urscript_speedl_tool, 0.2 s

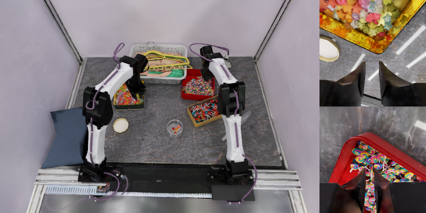R 235 940 728, 31 88 35, 36 23 -90, 12. L -153 880 568, -13 98 11, 87 6 49, 21. Camera 989, -4 87 50, 100 4 0

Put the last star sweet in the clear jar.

speedl(in_tool([-0.002, 0.002, 0.002, 0.00, 0.00, 0.00]), a=5) # right
rq_move(219) # right
speedl(in_tool([0.075, -0.042, 0.049, 0.12, -0.11, -0.15]), a=5) # left
rq_move(191) # left
